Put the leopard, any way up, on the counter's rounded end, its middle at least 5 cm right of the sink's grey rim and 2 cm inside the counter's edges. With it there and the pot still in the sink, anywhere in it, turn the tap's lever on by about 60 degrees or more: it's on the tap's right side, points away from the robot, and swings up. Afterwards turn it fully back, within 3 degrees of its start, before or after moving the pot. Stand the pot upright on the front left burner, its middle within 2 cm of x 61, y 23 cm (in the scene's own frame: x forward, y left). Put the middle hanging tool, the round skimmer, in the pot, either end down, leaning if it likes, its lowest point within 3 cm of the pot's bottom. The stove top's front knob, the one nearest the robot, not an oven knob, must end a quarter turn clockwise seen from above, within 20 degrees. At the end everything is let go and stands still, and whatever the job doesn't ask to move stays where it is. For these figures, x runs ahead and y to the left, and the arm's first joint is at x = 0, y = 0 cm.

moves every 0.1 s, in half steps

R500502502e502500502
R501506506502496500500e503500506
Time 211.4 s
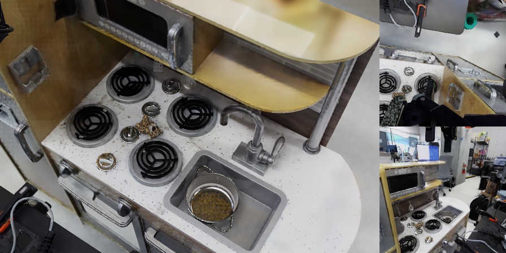C557 R413622367476597499409478536084e396531255

R502514512504490502500e508500513
R505522521506484503500e513500524
R506532531507478505500e518502534
R509542539509472505500e525502545
R510552548511466507500e529504556
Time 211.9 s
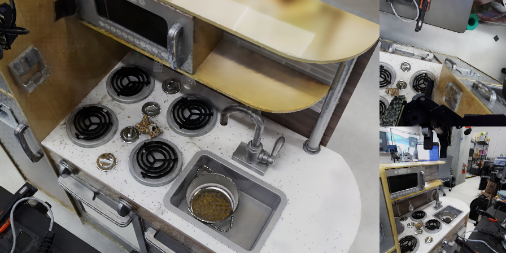C557 R414627369476597499406477526084e398531259

R511558554513462510500e532508564
R513566560515460510500e533510573
R516574564517456508500e534514581
R518584567519452506500e534518587
R520592567519450506500e533524593
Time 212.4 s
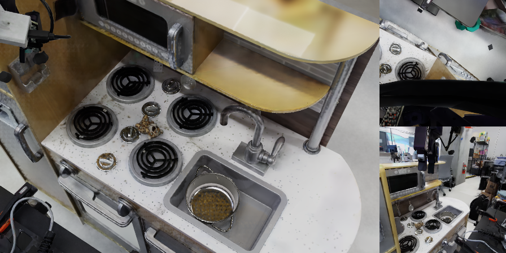C557 R417642377472596501404472498084e403533271

R522600565518448504500e532530597
R527608562518446502500e530534600
R531614560518444500500e526540602
R533620557518444498500e521546603
R536626551519442496500e517552603
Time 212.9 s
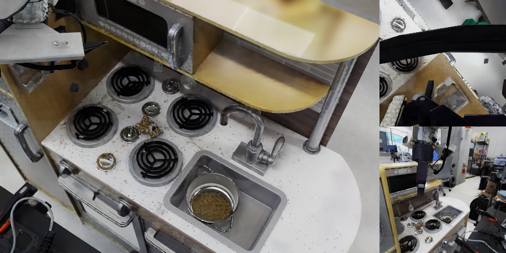C557 R422663385472596501411474463084e408539287

R539630545519442494500e514556600
R542632537517442492500e508560598
R544632532515442490500e504564595
R545630526514440488500e501566591
R548626522512440485500e497568586
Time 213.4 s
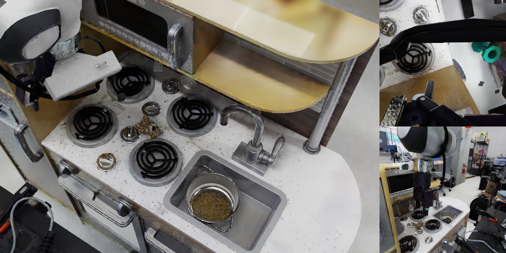C557 R430688388478597500429484431084e410549303

R548622516512442485500e494570580
R549616512510444485500e491570573
R552608506508446485500e488568567
R550600504506448485500e486566561
R548590502506450485500e485564555
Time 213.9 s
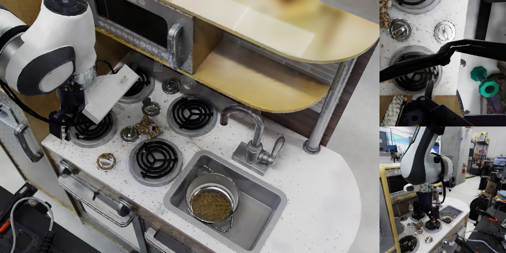C557 R438709386487599497456492411084e409560315

R546580502504454484500e484560548
R542570501504458486500e485554542
R538558503503464488500e486548534
R534546504503470490500e486540529
R528534505503476492500e487532523
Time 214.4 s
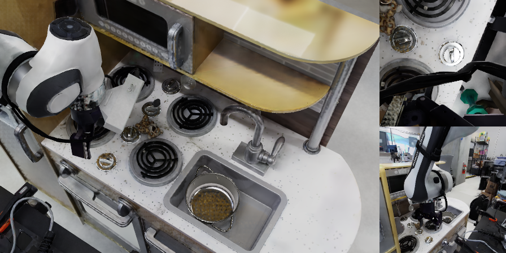C557 R444722383495600495477494403084e408568322

R521522509503482494500e490522515
R515510510502488496500e491514509
R511502511502494496500
R508498513
R506498513
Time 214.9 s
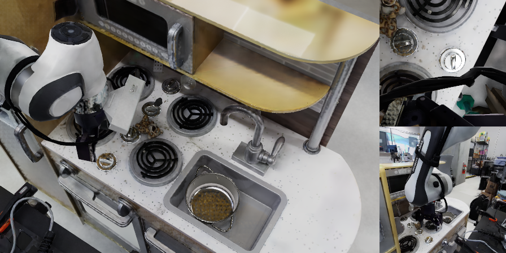C557 R446724383497600495482495402084e407571323

R505498511
R505500509
R503502504
hold
hold
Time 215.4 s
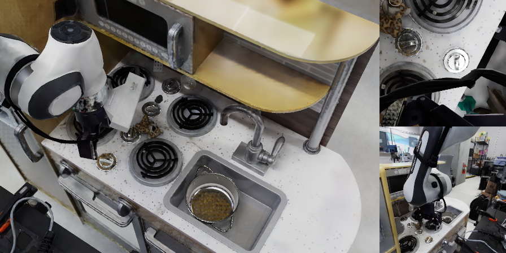C557 R446723384498600496483496402084e406571324

hold
hold
hold
hold
R500506500500500502488
R500514500500500502488
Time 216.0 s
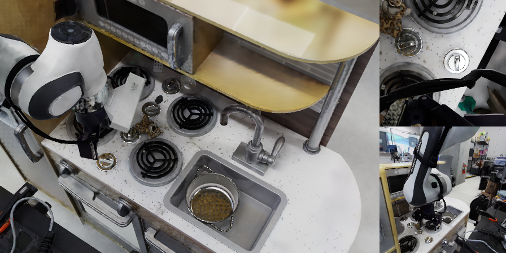C557 R447724384498600496483496402077e406572324

R502530500500500502472
R502542502500500500481
R502556502500500500466
R500562504502500502475
R497560506502500502484
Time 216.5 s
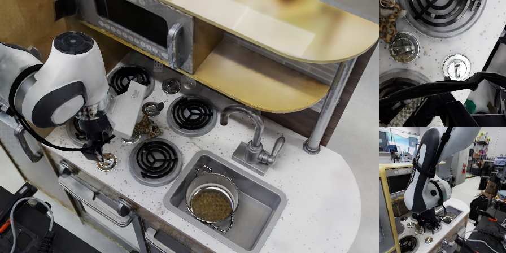C557 R447731384499600495483495402041e406577327

R497552506501500504493
R499542508
R497534510
R497528510
R495522507
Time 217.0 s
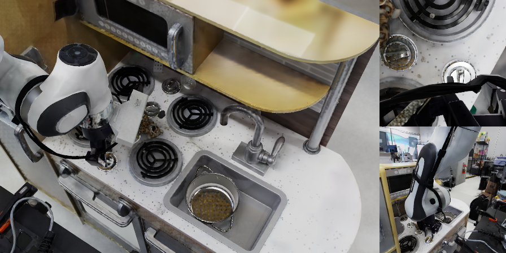C557 R448738384499600495483495402037e408583329

R495522507
R493522505
R493520505
R493516505
R493510505
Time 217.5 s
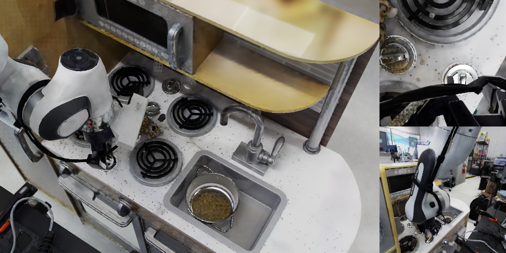C557 R448741384499600495483495402037e408585330

R493506505503502504462
R493504505503502504462
R493502505503502504465
R493502505501502504475
R494502501501500504484
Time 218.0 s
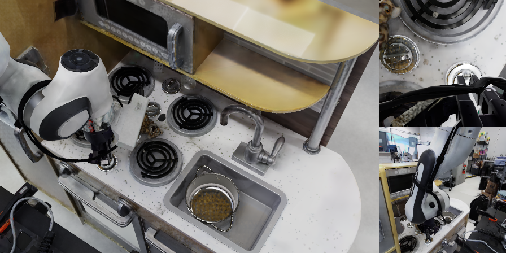C557 R448741385499600496483496402011e409585330

R494502497500500504489
R494502497500500504489
R494502497500500504489
R494502497
R494502497
R494502497
R494502497
R494502497
R494502497
R494502497
R494502497
R494502497
R494502497
R494502497
R494502497
R494502497500524502490
R494502497500548502490
R494502497500586502490
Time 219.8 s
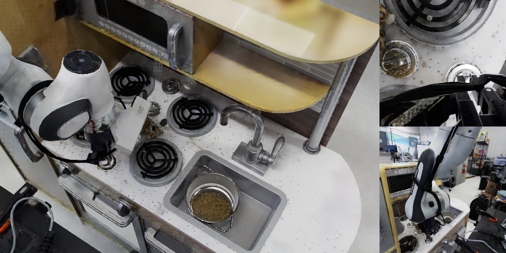C557 R447741385497600498470497405011e409585330

R494502497498610502490
R494502499498630502490
R494502499496640500490
R496502501496642500490
R498502502496642500490
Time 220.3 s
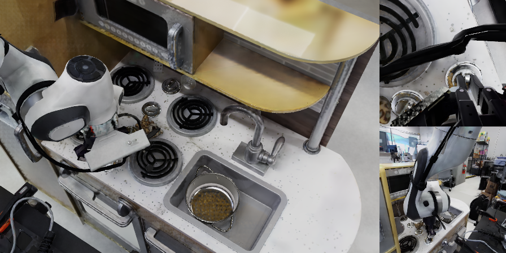C557 R447741384495600502410496458011e405586330

R498502502496630500490
R500502504496620500490
R501502504496582498490
R501502504496548498490
R504502502496524498490
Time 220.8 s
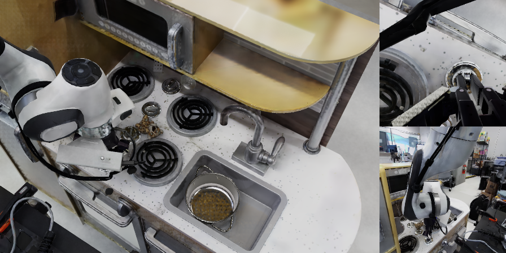C557 R446741384496600503401495513011e400587331

R504502502496512498490
R504502502496508500490
R504502502498506500490
R504502502
R504502502
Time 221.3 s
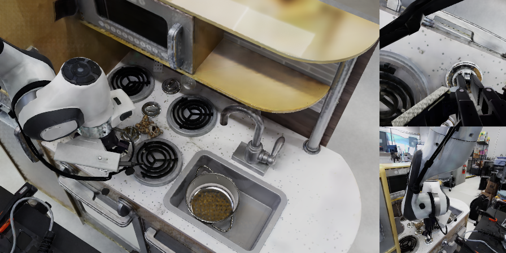C557 R446741384496600503402496517011e399587331

R504502502
R504502502
R504502502
R504502502500500498520
R504502502500500498520
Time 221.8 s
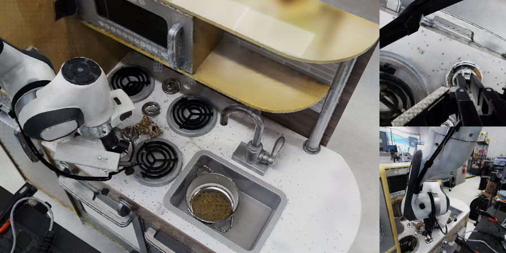C557 R446741384496600503402496517015e399588331

R504502502500500498519
R500502500498500500511
R496500498
R495496495
R495496495
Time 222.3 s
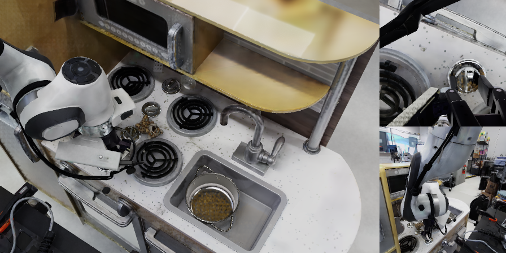C557 R447742385497600503402497517030e398589332

R497496496
R499496494
R499496494
R499496496
R499496496
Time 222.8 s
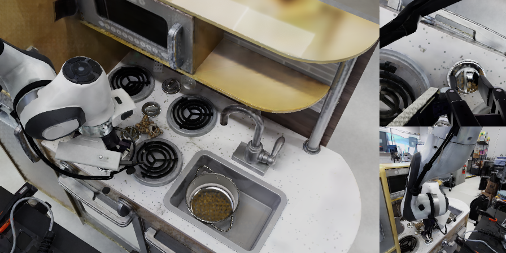C557 R447742385497600502402496518030e398589332

R498468498500500500512
R498442498500498500512
R509418505504486499519
R517404510506472497510
R525420513511460495509
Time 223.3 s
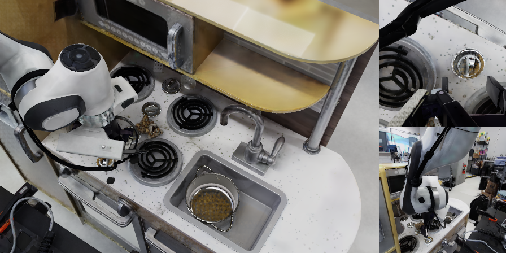C557 R450733387499600504401499511051e398584330

R531442514511452495500
R536464515511448493500
R544478518513446492500
R543486524515446490500
R543486529515446492500
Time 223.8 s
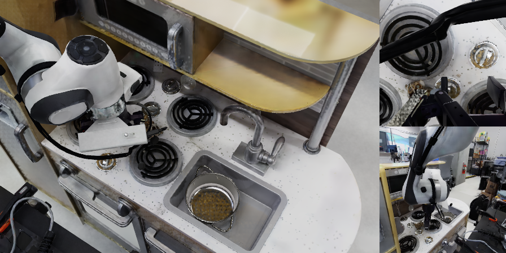C557 R457728390501600509402503481052e402579328

R542484537517446492500
R545482542517446492500
R545480544519446490500
R547480544519444490500
R543482542517448490500
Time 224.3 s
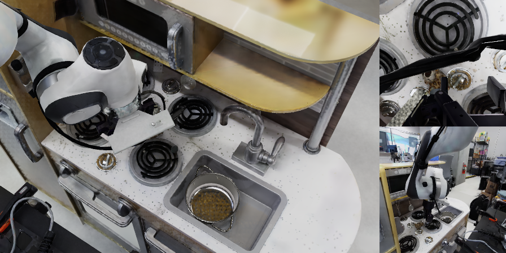C557 R465726394502598517413510451052e411579327

R539482539515454492500
R534484534515460492500
R523486529511472493500
R517488526511476495500
R515488524511478495500
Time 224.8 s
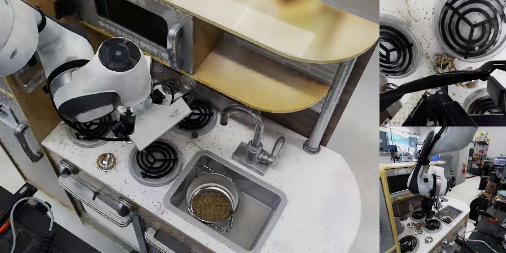C557 R469725398500598522425515436052e418579326

R517488524511476495500
R521488525511476493500
R523488523511478493500
R519488523509482495500
R514490518507488495500
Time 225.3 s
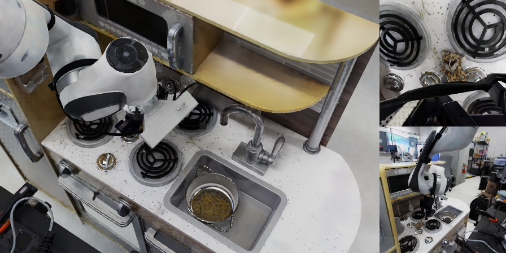C557 R472724400499597525432518429052e422580325

R510492515506492497500
R506494515506494497500
R504494513506494497500
R506494513506494497500
R507496511504496499500
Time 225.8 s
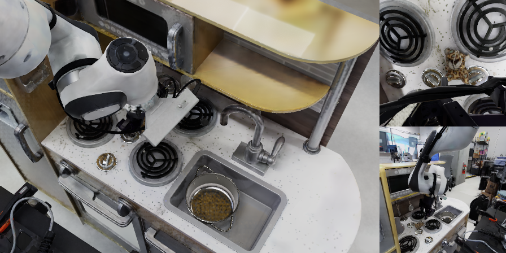C557 R472724401500596527435520427052e423580324

R505496507
R504498502
hold
hold
hold
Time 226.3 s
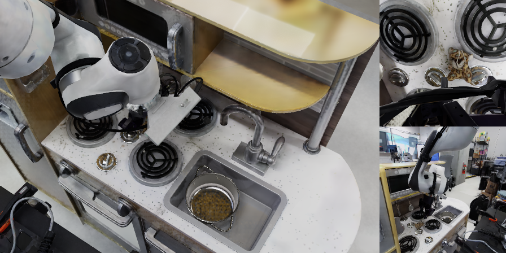C557 R473723402500596528435521427052e424580324

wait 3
R499524506500498498500
R498546514500496498500
R497574524500494498500
R500598532500494498500
R506586529
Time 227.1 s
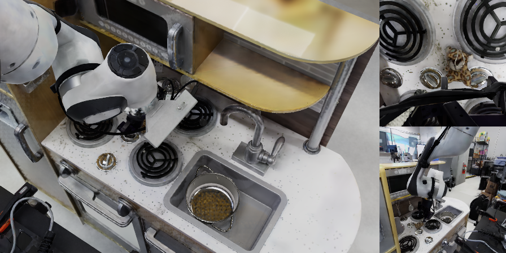C557 R471730403499596527437521425052e424585326

R511578528
R513568528
R511554526
R511546524
R510534519
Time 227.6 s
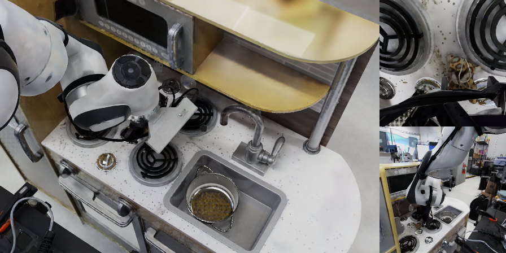C557 R471740406499596527438521424052e425595329

R508524515
R507518511500500498460
R505514509500500498460
R505512507500500500460
R503512504500502500461
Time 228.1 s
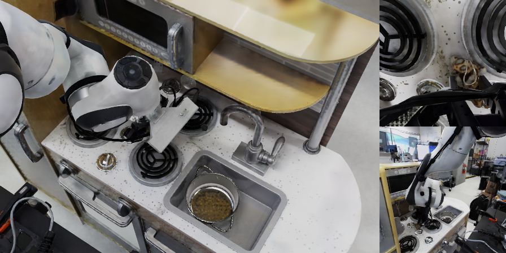C557 R472741407500596528439522424027e426597329

R504510502500502500470
R502506500500502500475
R500504500500502500475
R498504498500502500475
R498504498
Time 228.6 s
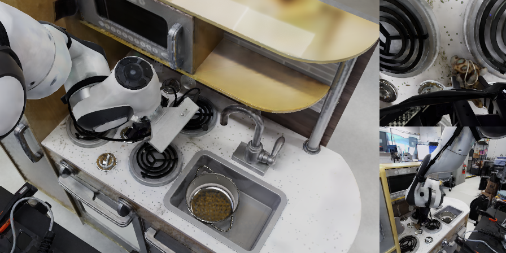C557 R473742408500596528439522424025e426598329

R498504498
R498504498
R498504498
R499476494
R499448490
R497412473
R495376457
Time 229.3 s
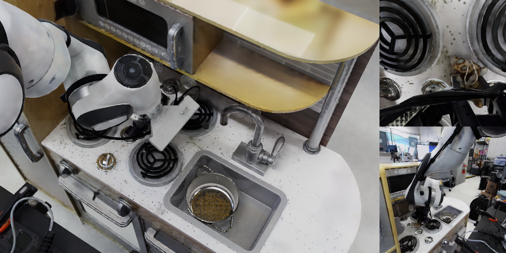C557 R473739408501596529438523425024e426596329

R493386457
R489410458
R484440464
R500500500500500500490
R500500500
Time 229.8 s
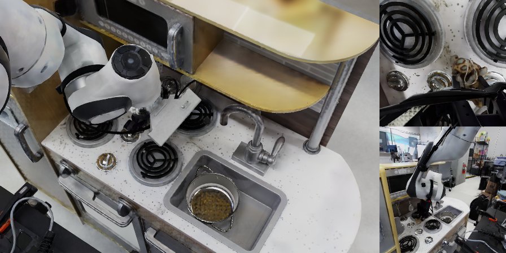C557 R474731406501596529437523426024e425588327

hold
R501496504
R501490504
R501488506
R500488504
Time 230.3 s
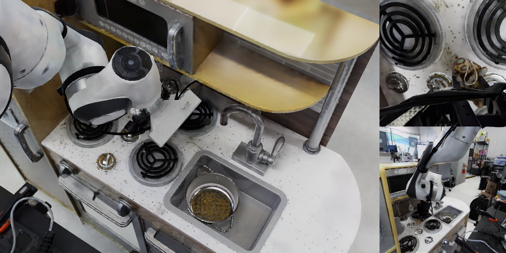C557 R474732407501596529437523426024e425589327

R498490502
R498492498
R496492498
R496492498
R489492478
R479492457
R479490427
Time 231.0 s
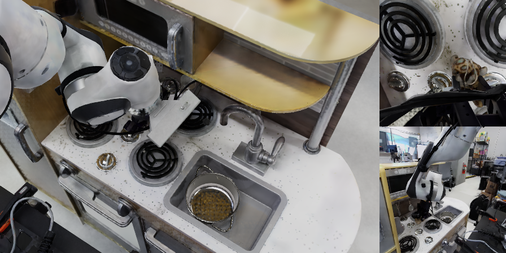C557 R473732406502595530437524427024e426588326

R484486405
R490484404
R514476405
R533472409
R547470411
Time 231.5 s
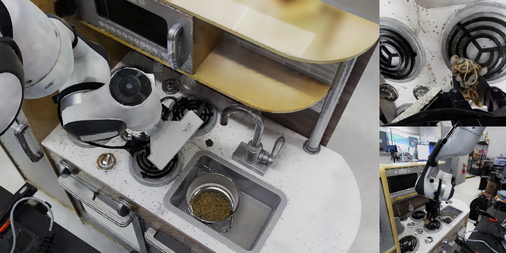C557 R476730391502596529436524427024e433581321

R535476432
R536478436
R538480436500500502490
R547480433
R535484444
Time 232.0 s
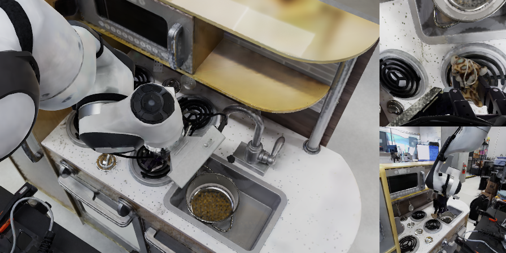C557 R487727380503596529435524428024e439577315

R539486444500502504490
R543488445500506504490
R552490440500508504490
R538492450500506504490
R547494449500510504490
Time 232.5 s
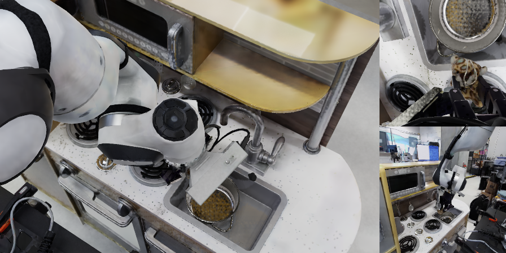C557 R498725371505596529431524432024e444575310

R553496450500514504490
R565496448500518504490
R549496460501514504490
R557498465501518504490
R565500466503522504490
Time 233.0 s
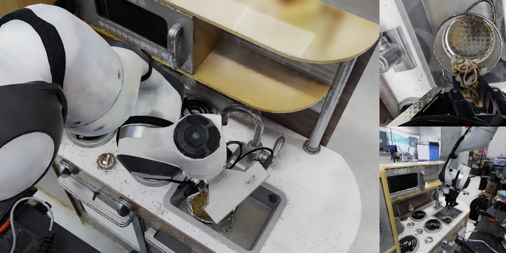C557 R509724362509596528425524439024e447575307

R575504463501526504490
R560508473501520504490
R564512472501522504490
R570518470501524504490
R581520466501528504490
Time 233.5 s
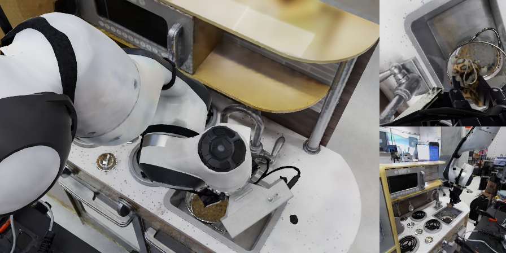C557 R522723355512596527416524451024e450576305

R566522474501522504490
R570522472501522504490
R574522471502524502490
R585522468500526502490
R567520476500520502490
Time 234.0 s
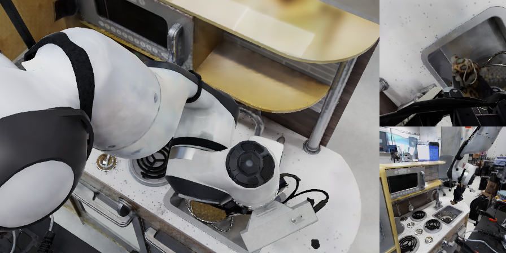C557 R535724348516595525410524464024e453580305

R570520474500522502490
R574520473500524502490
R585520466500526502490
R570520474500518502490
R572524473500518502490
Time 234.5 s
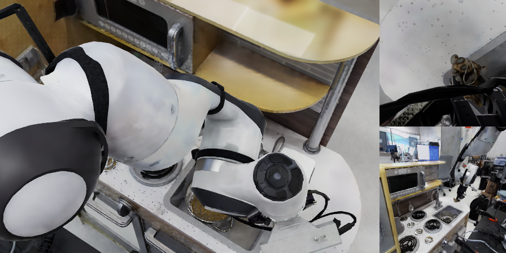C557 R547724342519595523405524479023e456585304

R576528471500520502490
R585532468498522502490
R584546472498520502490
R575556479498516502490
R564562486498512502490
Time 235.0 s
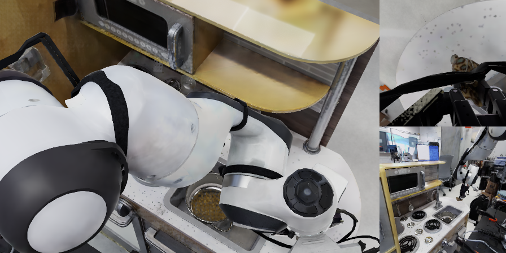C557 R560728335522595521403524492023e460593303

R549556494498506502490
R536552500
R530546506
R523542507
R520538504498500502490
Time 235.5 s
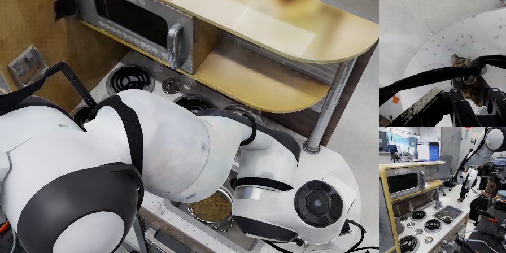C557 R565735334522595520403524495023e463602303

R518536504
R516534504
R516532504
R514532502
R512526501
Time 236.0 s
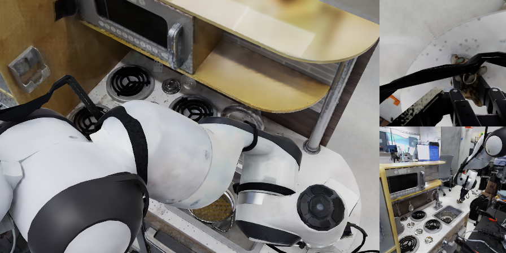C557 R567739334523595520403524497023e464607302

R510522503
R508516503
R505514505
R503512504
R502512502
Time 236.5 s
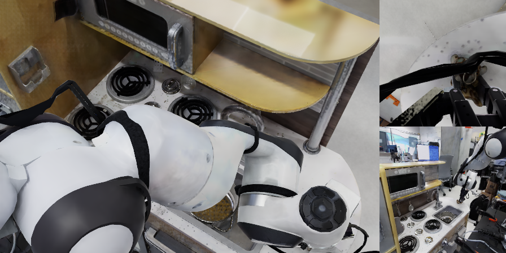C557 R568740334522595520403523496023e464609302

R502512502
R502510502
R500506502
hold
hold
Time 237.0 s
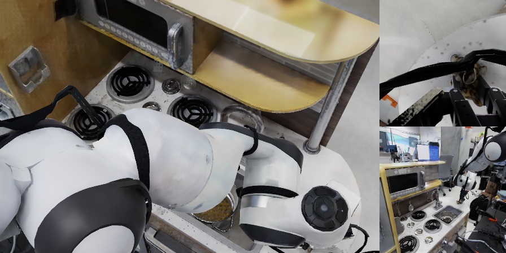C557 R568741334522596519403523495023e464611302

hold
hold
hold
hold
R498498498500500500529
R498498500502500500529
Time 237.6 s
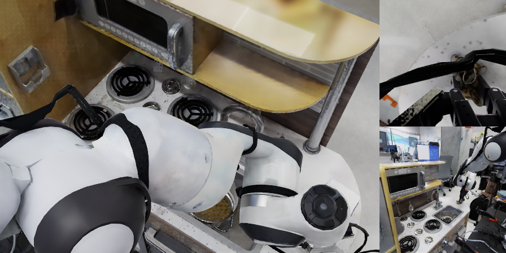C557 R568741334522596519403523495027e464611302

R498498500502500500529
R498498500502500500521
R498498500502500500513
hold
hold
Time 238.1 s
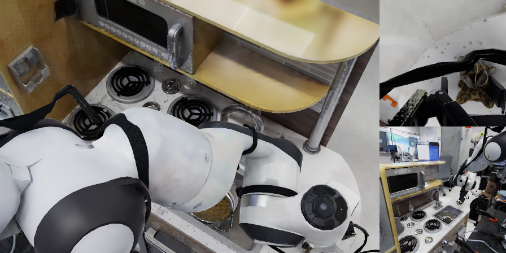C557 R568741334522596519403523495052e464611302

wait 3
R498498502
R498498502
hold
R498470502
R496444501
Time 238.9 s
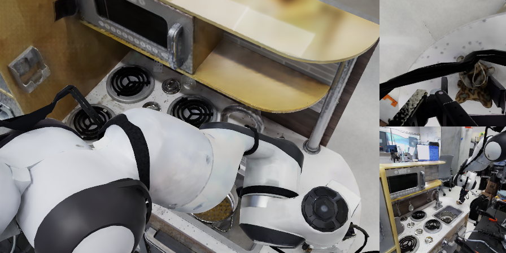C557 R568740334522596520403523495052e464610302

R490410515506504503500
R482384528511506507500
R470400547520512517500
R461424558527518526500
R458460561531522530495
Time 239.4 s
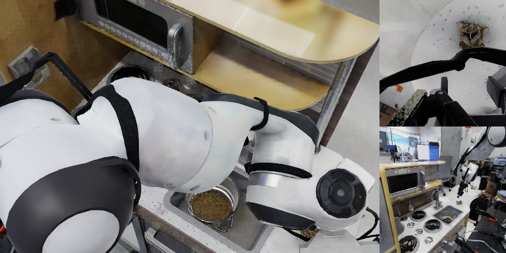C557 R566723342517594530402517502052e463597301

R462488560533524530495
R471506559533526530494
R476512560533526530500
R484510565534528530500
R490508567534528530500
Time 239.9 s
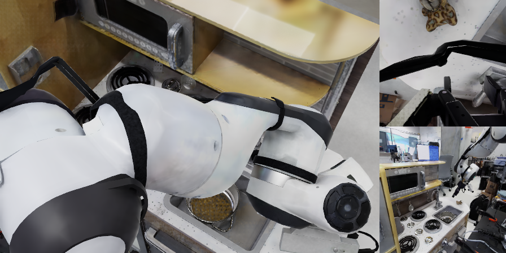C557 R559722354506587549402497518045e465596297

R494512568534528530500
R496516568534526530500
R496522568534526530494
R498526566534526530494
R498528566534526530494
